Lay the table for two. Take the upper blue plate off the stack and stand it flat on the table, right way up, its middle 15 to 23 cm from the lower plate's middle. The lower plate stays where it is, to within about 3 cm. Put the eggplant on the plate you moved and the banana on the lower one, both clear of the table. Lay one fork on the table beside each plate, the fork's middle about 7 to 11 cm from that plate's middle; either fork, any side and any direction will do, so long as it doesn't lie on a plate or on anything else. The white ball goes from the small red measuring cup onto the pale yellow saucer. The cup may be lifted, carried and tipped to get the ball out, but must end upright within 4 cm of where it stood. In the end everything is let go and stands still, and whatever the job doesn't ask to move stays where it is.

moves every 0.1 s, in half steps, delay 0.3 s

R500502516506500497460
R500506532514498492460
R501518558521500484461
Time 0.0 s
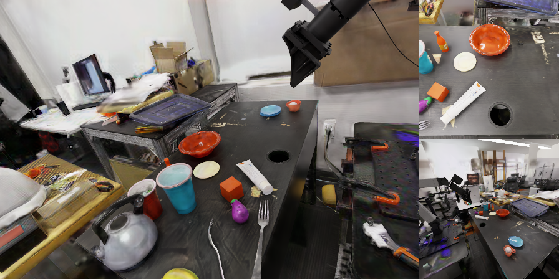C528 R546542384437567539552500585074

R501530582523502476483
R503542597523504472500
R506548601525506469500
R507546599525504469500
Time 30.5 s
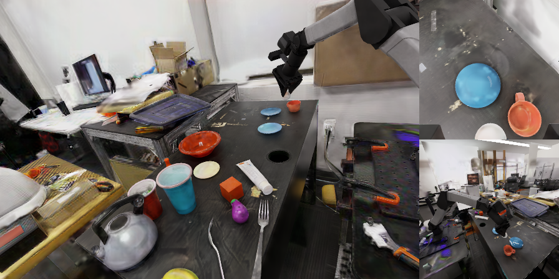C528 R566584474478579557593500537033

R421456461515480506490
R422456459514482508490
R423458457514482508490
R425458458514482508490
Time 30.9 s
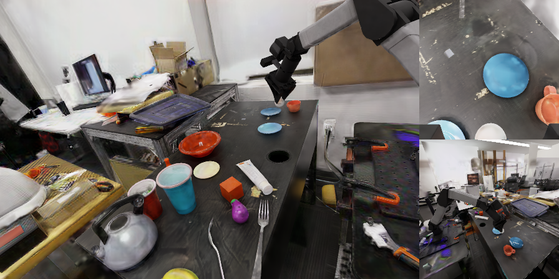C528 R556586465473580554589500545033

R425460458512482507490
R425460458511482509490
R425460458511484509490
R426462457511484509490
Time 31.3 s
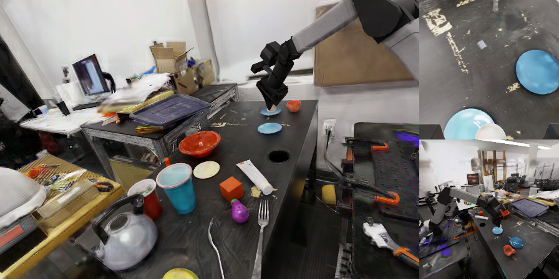C528 R545588455468580550584500554033

R424462456511484509490
R424462456511484509490
R424464456510484511490
R426464457510486511490
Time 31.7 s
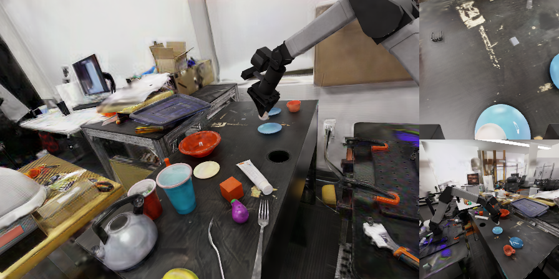C528 R534589445463581546578500563033

R429466456508486510490
R427470455508486510490
R425474454507486509490
R425476454507486509490
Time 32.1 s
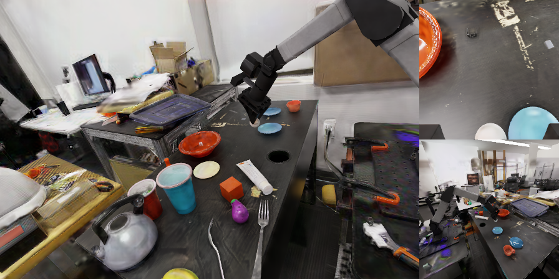C528 R523590436459581542571499571033

R422480454505486507490
R419482457505486507490
R418486459503486506490
R420496455501486505490
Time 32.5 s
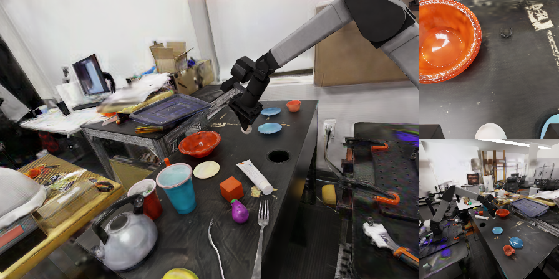C528 R514590426455581538563499578033

R425506449499486502490
R431510448498488499490
R432510446497486498490
R431508443497486498490
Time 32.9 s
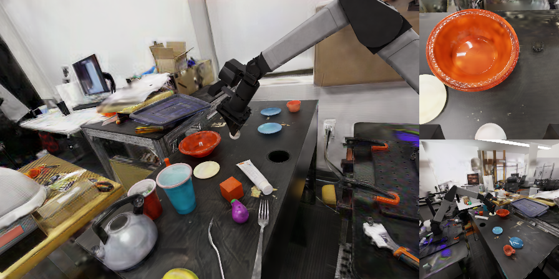C528 R501588417449579535555499584033

R435506445497486498490
R436508446497486498490
R437510445497486498490
R439514453497488498490
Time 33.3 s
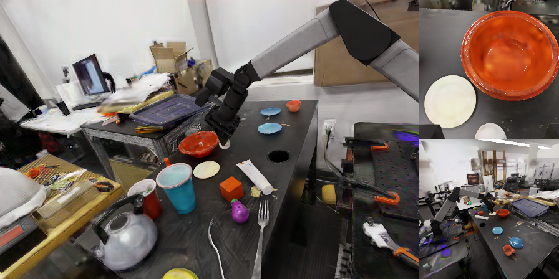C528 R491590408447580529547499588033

R443518459497488501490
R450528475497492501490
R460534488
R470528496499498502490
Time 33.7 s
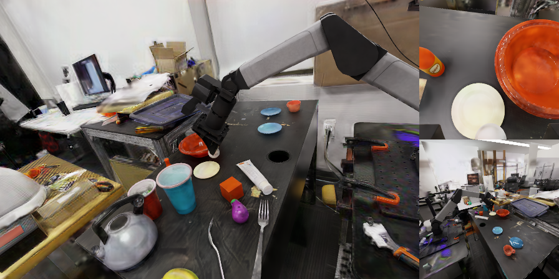C528 R481592399445580525539499592033

R480526498
R483522502497500501490
R481520505
R482518503
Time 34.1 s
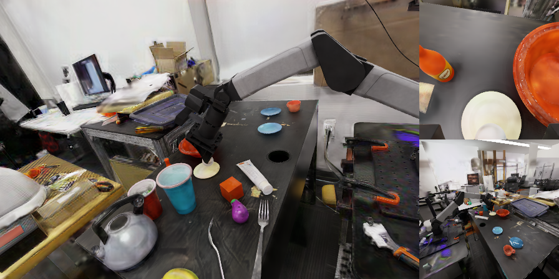C528 R475597397445580523537499593033

R488518500
R488514500
R487512502
R487514502
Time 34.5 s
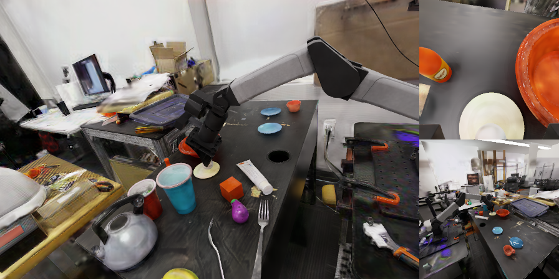C528 R474601397445581523537499593033

R487518502499500502490
R486514501
R486512501
R486502504
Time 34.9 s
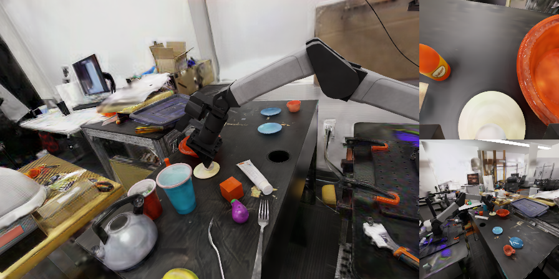C528 R475602397446581522537499593033

R487502502
R487502502
R487504502
R487502502
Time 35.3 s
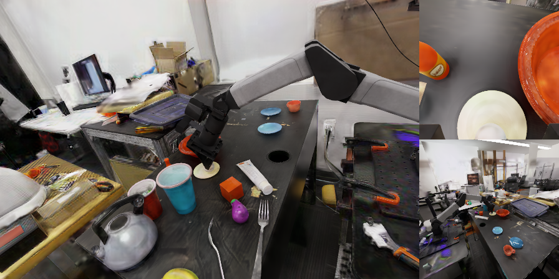C528 R475603397447582522537499593033

R491502499
R496502500
hold
R499504497
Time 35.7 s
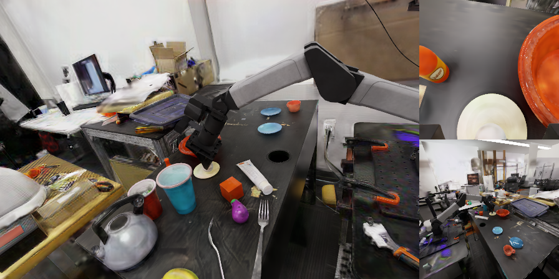C528 R473603398446581523537499593033

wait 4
R500502500497500501515
R500502500497500501515
R500502500498500499512
hold
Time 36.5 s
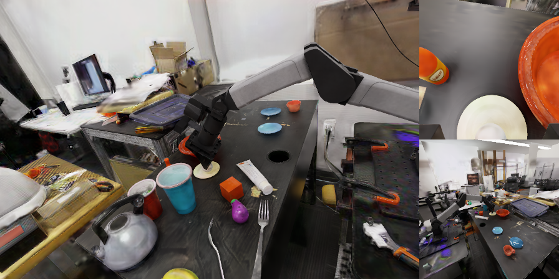C528 R473603398445581523537499593034

R498492499
R497486501
R497484501
R495472501501500505500
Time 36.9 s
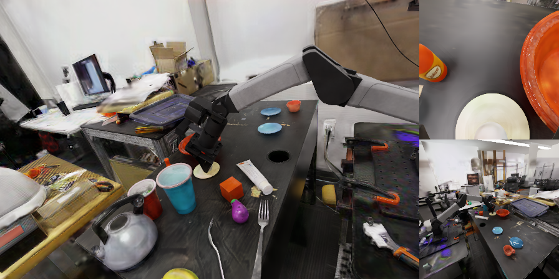C528 R473606398446581522537499593046

R496466500
R498446499502500508500
R498422499503500511500
R518390485501510510500
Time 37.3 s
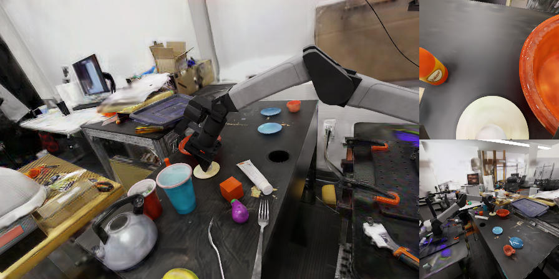C528 R473605398446581523537499593046

R539360469498518508500
R548370449493528505500
R547396432493534500500
R546442418490538494513
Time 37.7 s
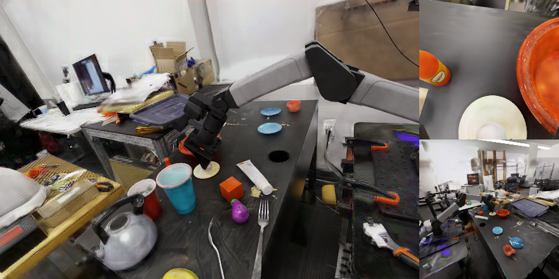C528 R474600397445580523539501592046

R553482410486540487513
R559502414485540482506
R566502423487540483500
R564488431489542487500
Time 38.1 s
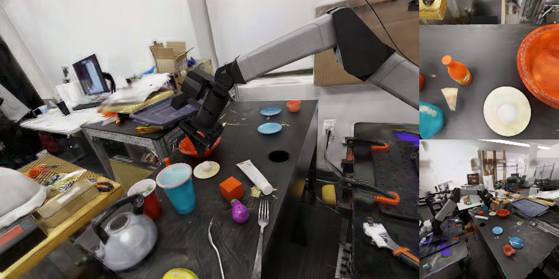C528 R476584386444579525550508586057

R561478431491542488500
R556472428492540490500
R556476424490540489500
R562482423491540488500
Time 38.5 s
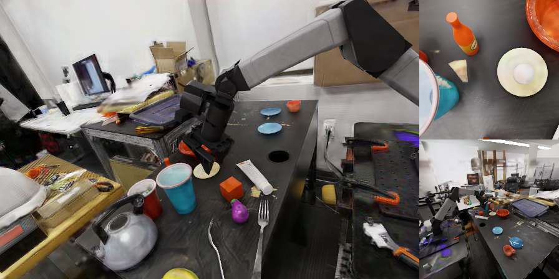C528 R483588371456586525564510577059

R561486424491540488500
R560488426490542489500
R555486430490540489500
R548488438492538493500
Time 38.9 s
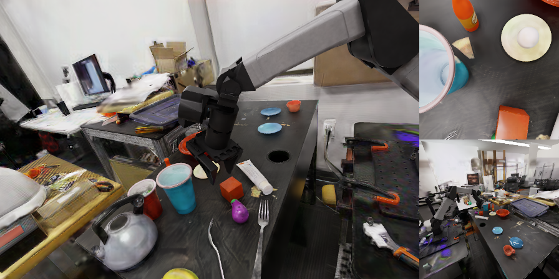C528 R487588357464590525575512565059

R541488450494532494500
R537488461498528496500
R532486477499522497500
R530488485501516498500
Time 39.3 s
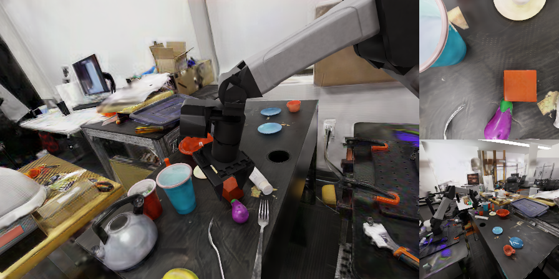C528 R492589343472593523585512551059

R529486489504512498500
R527484490504508498500
R524482491504506500500
R524484491504506500500
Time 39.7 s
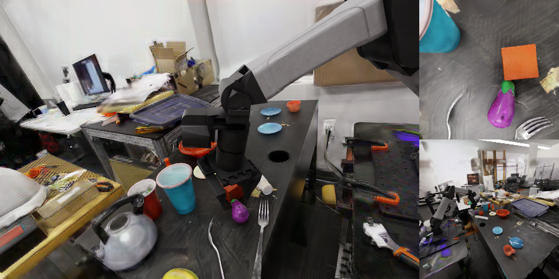C528 R494591338476595522590513543059

R523482497504504500500
R516480496
R515480495506500501500
R515480497506500501500
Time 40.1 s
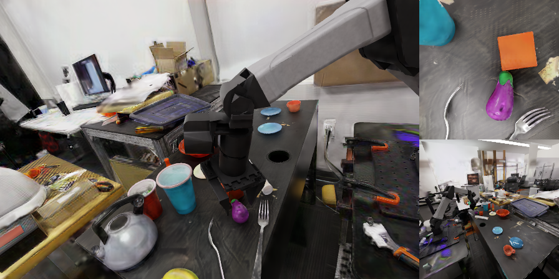C528 R495592335478595522591512540059

R516480500506498501500
R515480506506500501500
R516480509506500501500
R516480509506500501500
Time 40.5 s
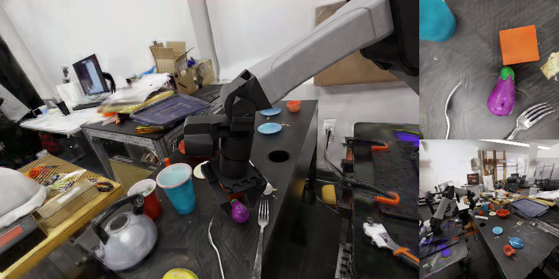C528 R495592333478595522591512540059

R516480509506500501500
R511480509506500501500
R505482507
R504490505
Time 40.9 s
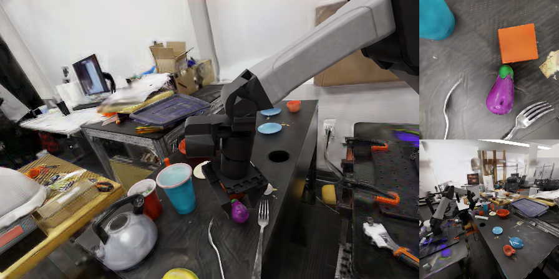C528 R496592333478595522591511540059

R506500501
R505506499
R505506499
R503504499
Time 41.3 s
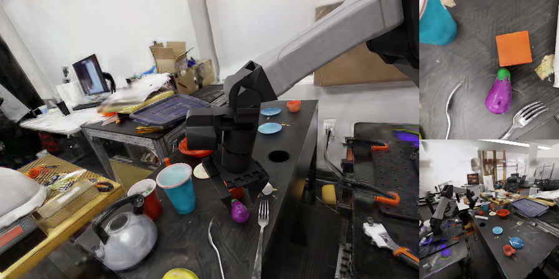C528 R496589334476594524591512540059

hold
hold
hold
hold
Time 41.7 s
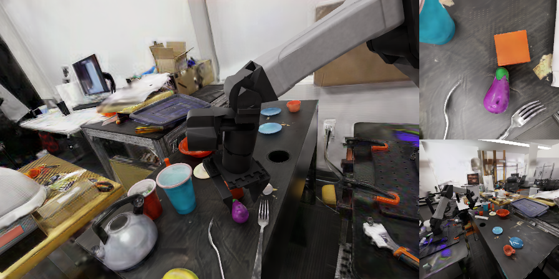C528 R497589334477594524591511540059

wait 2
R495510509498502499500
R493518517498504499500
R488540532500508496500
R482560550500512493500
R480582553500512488500
R480594546499512486500
R483586525500506488500
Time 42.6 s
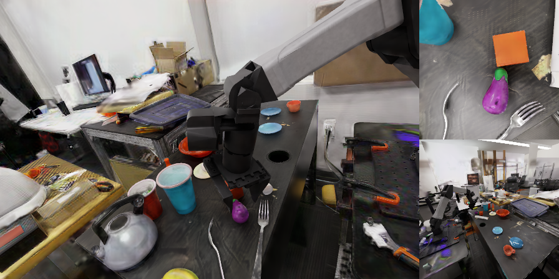C528 R497590335478594525591510540059

R485574510499502490500
R487556502500500493500
R485544503
R489530503
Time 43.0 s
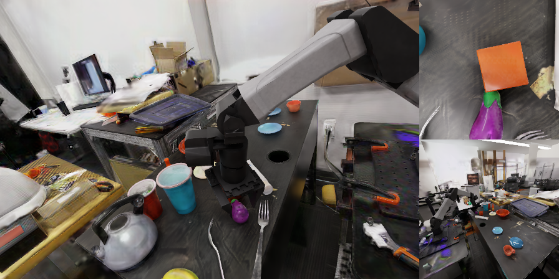C528 R496603341488596526594503535059

R489522503
R489520503
R489520503
R489520503500502500460
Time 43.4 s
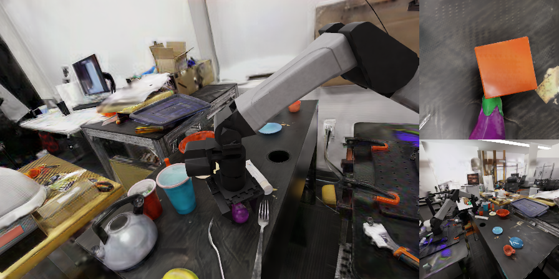C528 R496607341490596526594501535059

R489520503500502500460
R489518503500502500460
R496516502498500499467
R501516503499500497467
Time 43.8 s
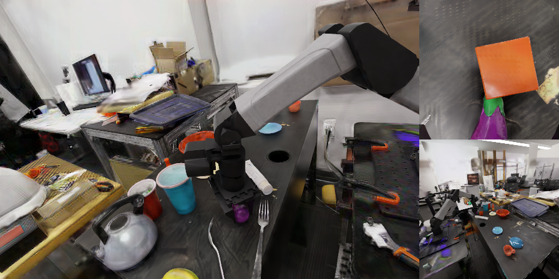C528 R495607341490596526594501535040

R502516504499500497467
R499506502500500500490
R496498502499500502490
R495478501499500506490
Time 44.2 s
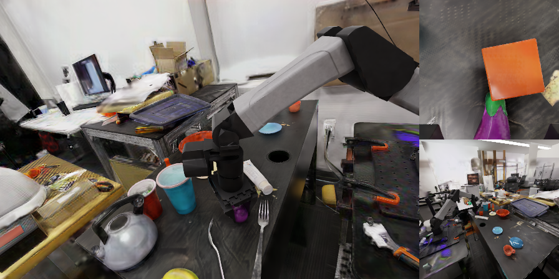C528 R494607341489596526594502535034

R492458502500500512490
R496436500499500513490
R502412497500500516490
R502402497499500518490
R500392496500500521490
R496402495500500521490
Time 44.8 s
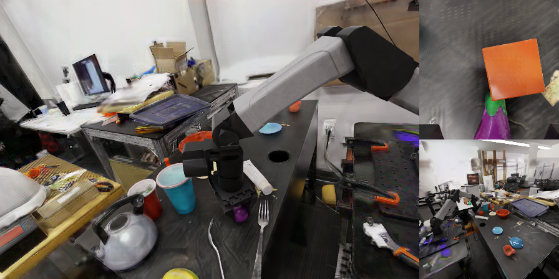C528 R495607341489596526594502535034

R499418495500500516490
R499438495499500513490
R500450496498500511490
R500452496498500511490
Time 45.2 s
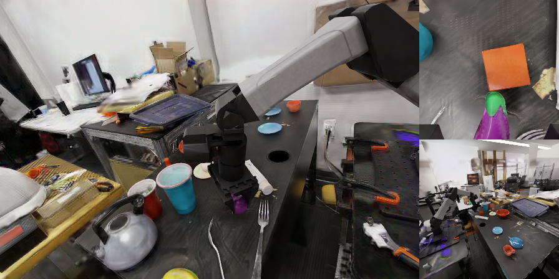C528 R495599341484595526594506535034

R500450496498500511490
R499450495500500512490
R499448495500500512490
R496450495500500512490
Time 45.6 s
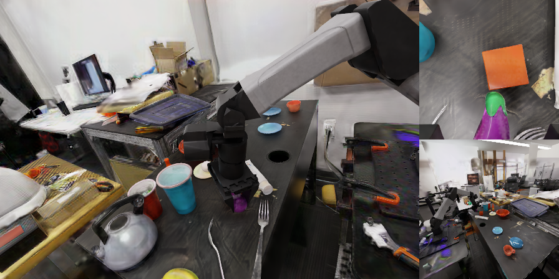C528 R495599341484595526594506535034

R490458497498498511490
R492474498500498507490
R498494496
R502506497
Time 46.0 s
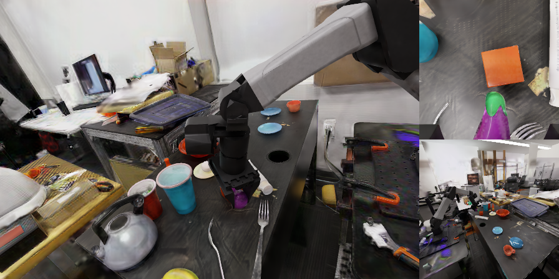C528 R495594341481595526593509535034

R503508499
R502508501
R500506500
R500504500
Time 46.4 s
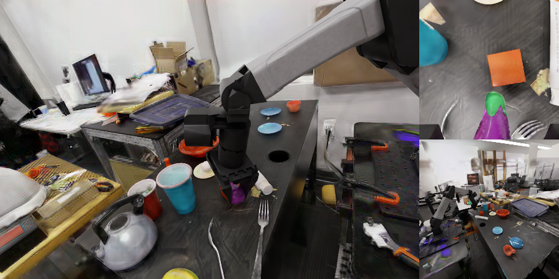C528 R494591341479594526593512535034

R500504500
R500504500
R500504500
R500504500
R500504500
R500504500
hold
R500504500
R500504500
hold
R496492502501500503490
R491478504500498507490
R495464525500496512490
R498452543500496516490
R514456566502498513490
R526458582501500510490
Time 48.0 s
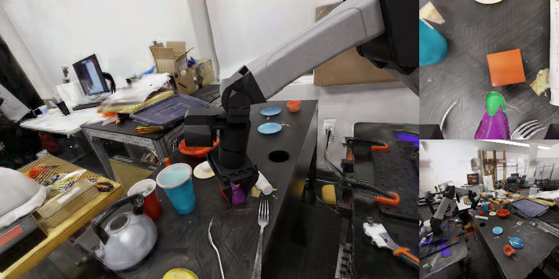C528 R494592341478594526593512536034

R528466586500500507490
R533476582
R535480574500496504490
R536480572498496503490
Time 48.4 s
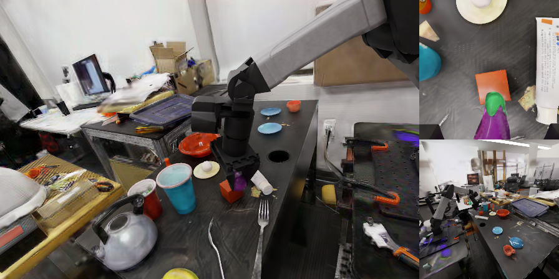C528 R498589352477593528593512536034

R534478573500496504490
R533476575499498506490
R535476574500498504490
R535478574
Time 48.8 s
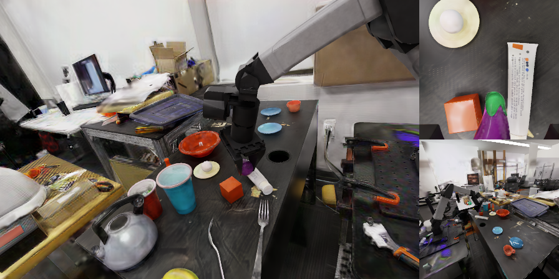C528 R504590365480594529593510535034

R535478574500496504490
R537480571498496503490
R536480572498496503490
R536480572500498504490
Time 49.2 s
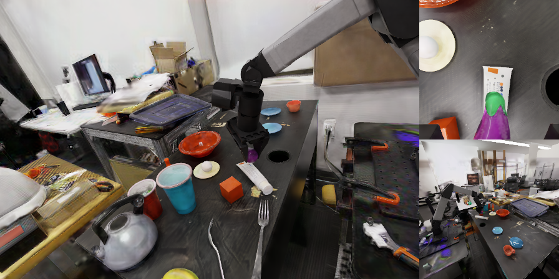C528 R511591379482594530594508533034

R537480571500498504490
R537482571501496503490
R537484571499496502490
R536486570
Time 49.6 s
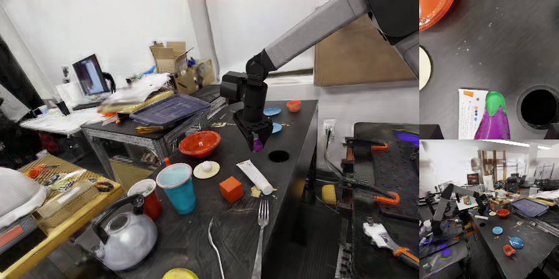C528 R517591392484594530595506532034

R534486573499498502490
R531488578
R526490578499498502490
R532500577
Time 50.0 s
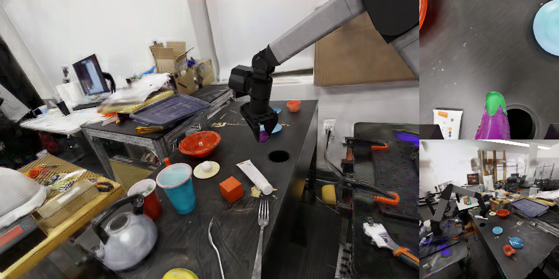C528 R525591404486594530595504531034

R537508571493498496490
R540510565492498493490
R543508565492498493490
R546508564491498495490
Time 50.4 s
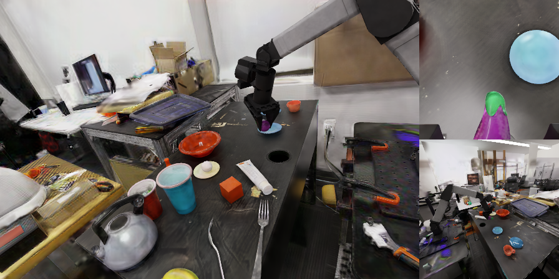C528 R530589418485593533595505529034

R545508559490498494490
R542510559490498494490
R538514557491498495490
R530526552490500497490
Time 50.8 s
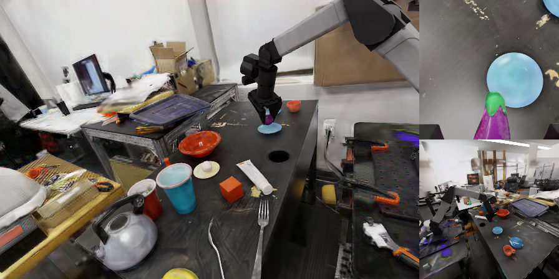C528 R536590431488593534596502528034

R521536543490502497490
R513534526491500499490
R506540506489500498490
R502538497488498497490
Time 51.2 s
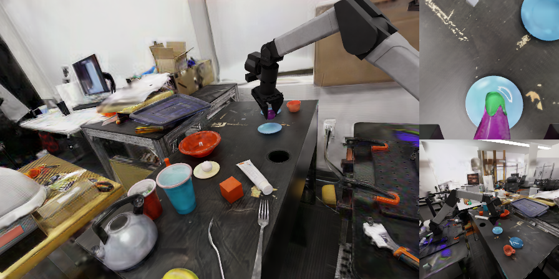C528 R541592443490593534596501526034

R497538498489500498490
R498534499489500498490
R501528494491500499490
R500522496491500499490
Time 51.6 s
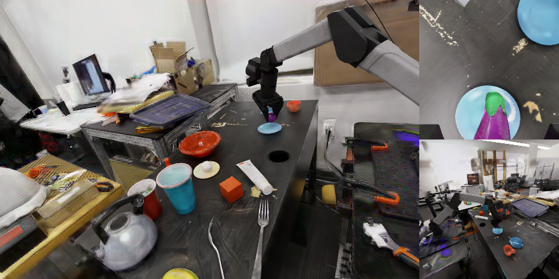C528 R542597446492594532597500526034

R500520496493500500490
R500520496493500500490
R501524494491500499490
R501526494491500499490
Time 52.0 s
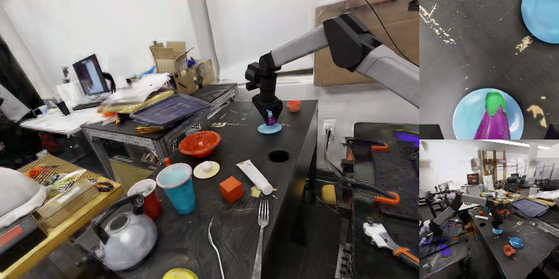C528 R542601446493595531597499526034

R501522494491500499490
R501516494493500500490
R500506496495500501490
R500504496494500503490
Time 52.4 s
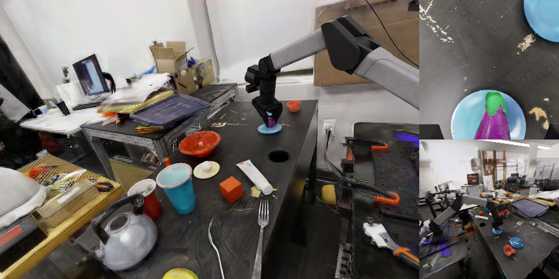C528 R542603446494595530597499526034

R500504496495500501490
R500504496495500501490
R502504497
R503506495
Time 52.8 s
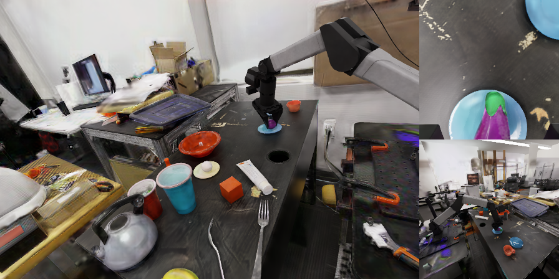C528 R542604446494595529597498526034

R505506496
R504504498
hold
hold
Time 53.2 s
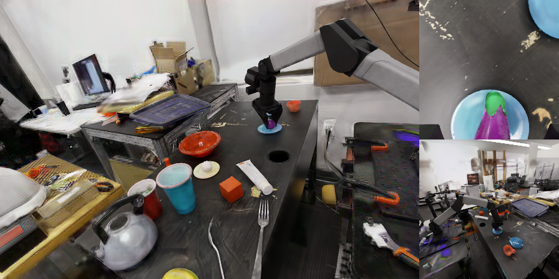C528 R542605446493596528597500526034

hold
hold
hold
R499498502502500501525
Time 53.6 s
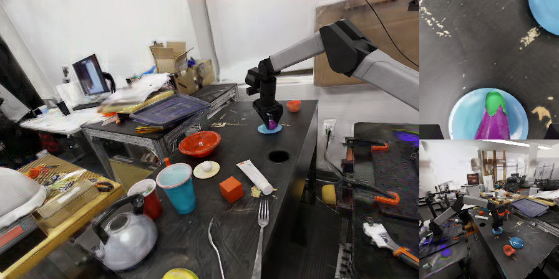C528 R542605445493596526597500526034

R499498502502500501525
R499498502502500501524
R499498502502500501505
hold
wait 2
